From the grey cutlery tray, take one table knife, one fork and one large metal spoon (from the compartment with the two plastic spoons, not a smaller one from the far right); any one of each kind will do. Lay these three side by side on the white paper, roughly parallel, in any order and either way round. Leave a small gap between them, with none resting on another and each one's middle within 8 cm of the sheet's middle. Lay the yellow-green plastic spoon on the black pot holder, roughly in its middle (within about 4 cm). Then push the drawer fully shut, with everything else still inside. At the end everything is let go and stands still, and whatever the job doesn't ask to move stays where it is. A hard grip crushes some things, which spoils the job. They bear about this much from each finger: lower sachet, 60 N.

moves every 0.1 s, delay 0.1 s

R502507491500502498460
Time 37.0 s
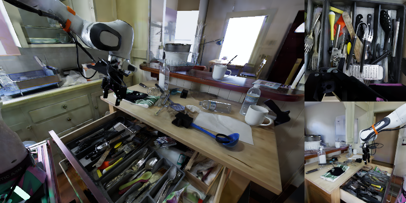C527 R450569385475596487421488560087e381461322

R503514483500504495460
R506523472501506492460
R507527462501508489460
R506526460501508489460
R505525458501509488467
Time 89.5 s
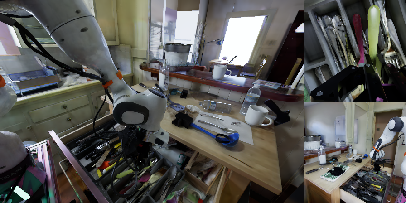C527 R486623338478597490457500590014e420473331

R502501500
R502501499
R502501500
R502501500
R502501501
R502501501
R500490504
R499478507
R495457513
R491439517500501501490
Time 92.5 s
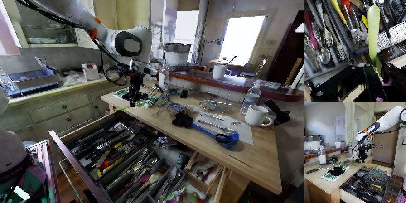C527 R476575392482598489461503592014e397464334

R496503555502502505490
R496503545502502505490
R495503547502501505490
R495503549502502505490
R494503555502502505490
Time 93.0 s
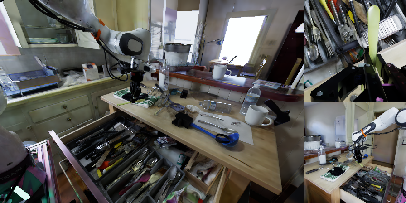C527 R475575406482598489462503592014e402467340

R495503546502501505490
R495503547502501505490
R495503549502502505490
R495503555502502505490
R495503545502501505490
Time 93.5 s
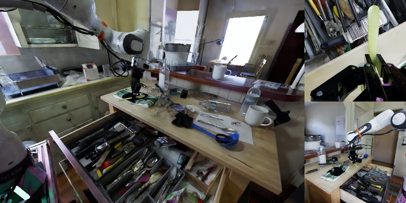C527 R474575420482598489463503593014e407470346

R494504547502501505490
R495504548502501505490
R495504554501501505490
R495504544501501505490
R496505546501501504490
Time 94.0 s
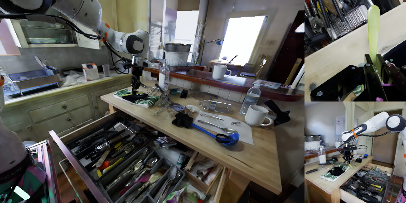C527 R472576435481598491464502593014e411475353

R497506547501501504490
R497505552501501504490
R497505542500501504490
R499508544500500504490
R500511546500500503490
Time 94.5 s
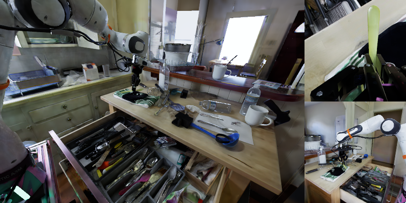C527 R470576450480598492465501594014e416481361

R502511545
R504519542
R506523536500500503490
R508526530500500503490
R507521522500500503490
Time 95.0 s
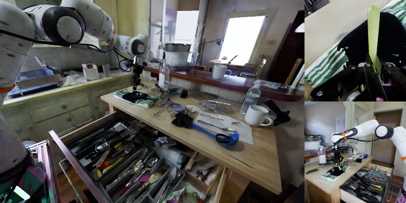C527 R470580462480598492465501594014e419490369

R506519516500500503490
R504517512500500503490
R503516509
R502514508
R501513507
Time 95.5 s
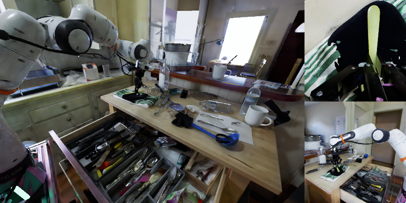C527 R472586466479598492466501594014e422497373

R500513506
R500513505
R500514505
R500513505
R501510506501500501514
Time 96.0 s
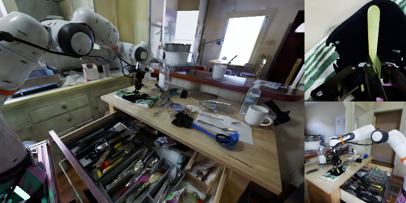C527 R472590466479597491466501594014e423498374

R501508506501500501513
R501507507501500501513
R501506507
R501506507
R501506506
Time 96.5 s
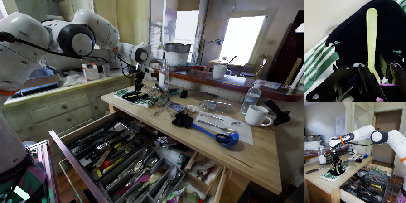C527 R472591466479597490466502594027e423499374

R501504505
R500502504
R499500502
R498499501
R498498500
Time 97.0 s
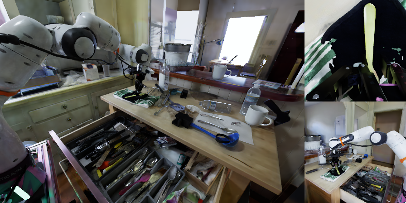C527 R473592468478597491466501594027e424501375

R498498499
R499499499
R499499498
R499499498
R499499498
R499499498
R499499498
R499499498
R499499498
R499499498
R499499498
R498499499
R498499499
R498499499
R498499499
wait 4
R503487499
R506475499
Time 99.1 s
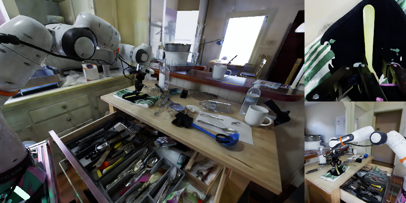C527 R472592468478597491466500594027e424501375

R511460489501499499500
R515451481
R515460469502498498500
R512472459502497498500
R508485452501497498500
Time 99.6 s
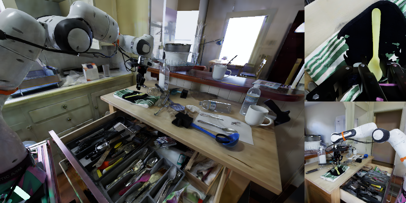C527 R477578462479597492464500593027e423495371

R503494464501498498500
R502500464502498497500
R502503463503498496500
R503505457503497495500
R504503465503498496500
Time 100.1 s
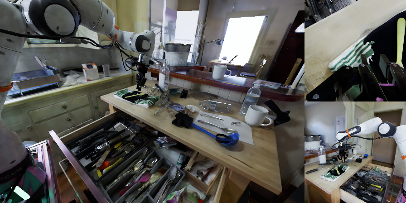C527 R479575447479597491461500592027e420484361

R504502463503498495500
R505501462503498495500
R506502457504498495500
R506501466503498495500
R507501464504498495500
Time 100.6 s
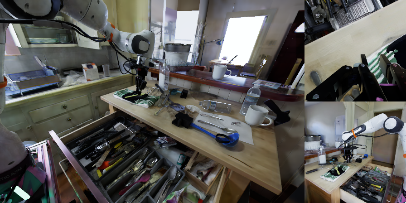C527 R480575432482598491458500591027e415476352

R507500463504498495500
R508501458504497495500
R507500468504498495500
R507499467504498495500
R508499465504498495500
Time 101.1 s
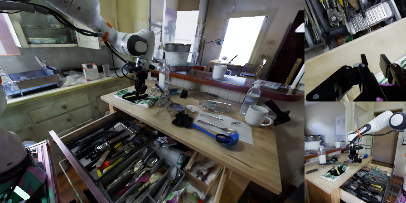C527 R481576417484598492455500589027e409470344

R509500460504497494500
R509499469504498495500
R509499467504498495500
R509498466504497494500
R510499461504497494500
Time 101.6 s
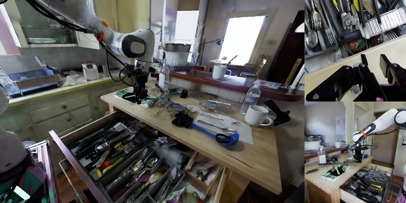C527 R482577402486599493453499588027e403466338

R509498470504497494500
R510498468504497494500
R510498467504497494500
R512499461504497494500
R511498470503497494500
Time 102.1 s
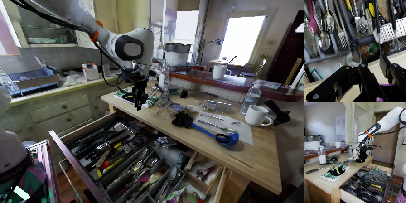C527 R483577387489599495450499587027e397464332

R512500469503497494500
R512502467503497494500
R514504461503496494500
R514503469503497494500
R514505468503497493500
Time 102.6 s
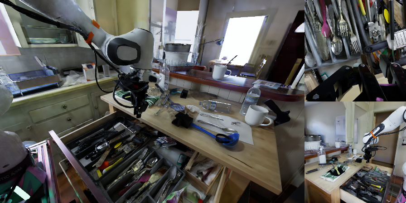C527 R484579373490599497448498585027e392462328

R514508468503496493500
R515512463502496493500
R514509471502497494500
R515512471502497494500
R516515470501496493500
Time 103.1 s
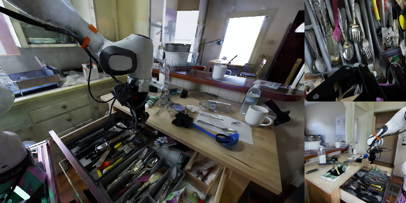C527 R485584360493600499446497584027e390462325

R518520466501496493500
R517516473501497494500
R518520474501497494500
R519525475500496494500
R520532472500496494500
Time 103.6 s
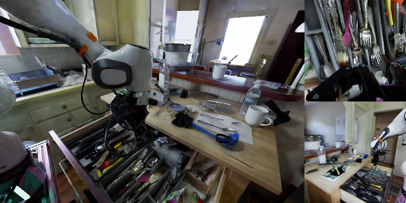C527 R486591348496600501444497582027e391462324

R520527478500497495500
R520530479500497495500
R522533480500497495500
R522539479501497495500
R521532484501497496500
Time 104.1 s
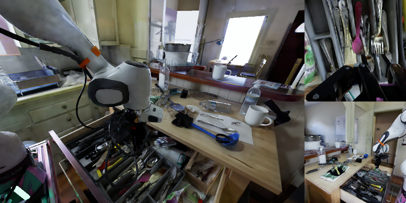C527 R487602340498600501441498581027e398463324

R521533485500498496500
R521531487500498495500
R521531488500498495500
R520529489500498496500
R520525490500498496500
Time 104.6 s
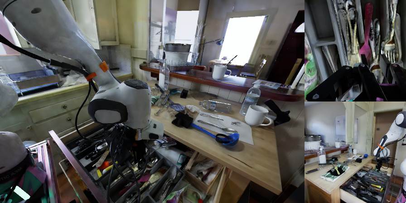C527 R489614334499600502440498580027e407466326

R520520492500498496500
R520516494500498496500
R521513496500498496500
R521511498500498496500
R522511498500499496500
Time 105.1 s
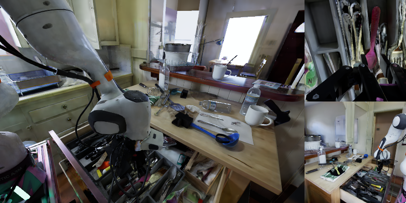C527 R488620331499600502440497580027e413468326

R522511499500499496500
R522510499500499496500
R522508500500498496500
R521506501499498496500
R521504501499498496500
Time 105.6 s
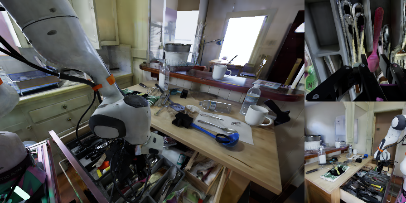C527 R489623330499600503440497580027e416470327

R521502502499499496500
R521502502500499496500
R521502502500499496500
R517503502500499497500
R511503501
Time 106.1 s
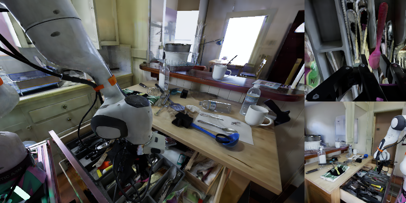C527 R492623330501600503439499579027e417470327

R506502500
R502501499
hold
R499498500
R498498500
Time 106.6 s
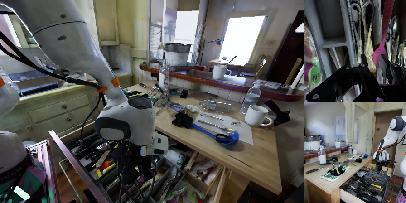C527 R494625330502600502439500579027e419472327

R498498501
R498498501
R498498500
R498498500
R498498500
R498498500
R498508500
R499517500
R499527500
R500534500
R500532499
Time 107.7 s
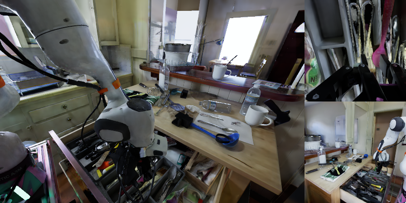C527 R494627330503600503439499579027e421473327

R502530500
R504526500
R506522500
R506518500
R506517500
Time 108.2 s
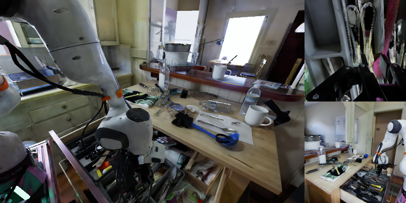C527 R493635330503600503439499579027e427477328

R506516500
R505514500
R505515500
R505516500
R505514501
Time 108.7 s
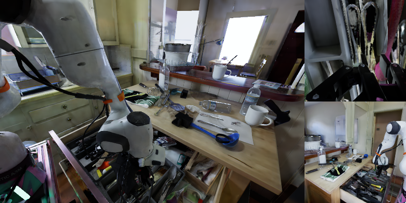C527 R493638330503600503439499579027e430479328

R505512501
R505510501
R505508500
R504507500
R503506500
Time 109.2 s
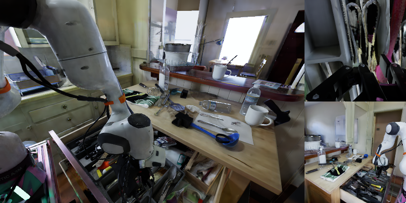C527 R494640331503600503439499579027e432480328

R502505500
R501503500
hold
hold
hold
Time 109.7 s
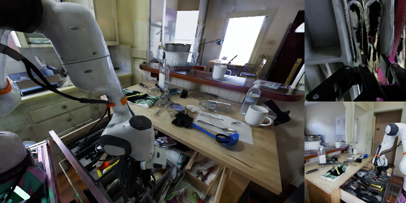C527 R494642330502600503439499579027e433482328

hold
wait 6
R499498500500500500473
R499498500500500500473
R499498500500500500477
R499499500500500500484
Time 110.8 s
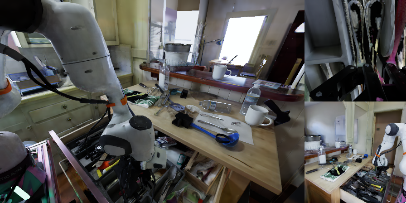C527 R494642330503600503439500579016e433482328

R499499500500500500484
R499499500500500500484
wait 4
R499490500
R499482500
R499471500
R497463500
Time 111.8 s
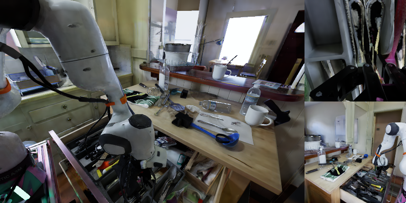C527 R495640331504600503439500579016e431480328

R494452500
R492444501
R490439503
R488436505
R487445504
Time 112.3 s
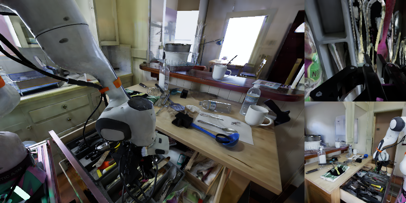C527 R496623331504600504438499578016e419472327

R488454503498501502490
R489472500497501502490
R491486499497502502490
R493496498497502502490
R495501498497502502490
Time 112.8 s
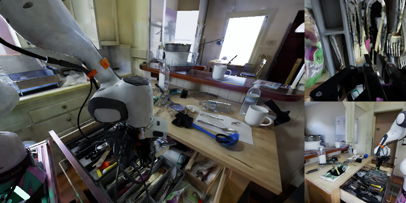C527 R494609333505600505437499578016e405465324

R497501497497501502490
R499500497497501502490
R499500498498501502490
hold
R502499500
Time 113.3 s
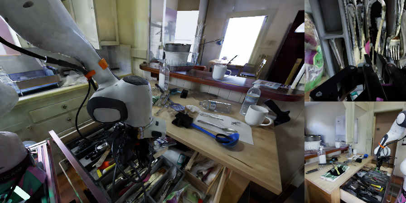C527 R492609332503600502438500578016e405465325

R503499500
R503499500
R502499500
hold
hold
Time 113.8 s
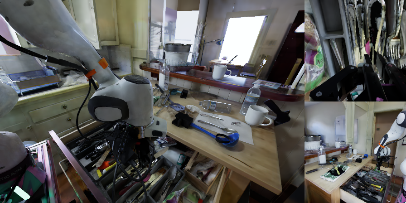C527 R493609332503600502438500579016e405465325

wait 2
R503489500501503500490
R505477501502505500490
R511455502504510500490
R514438504505513500490
R521427508507517499490
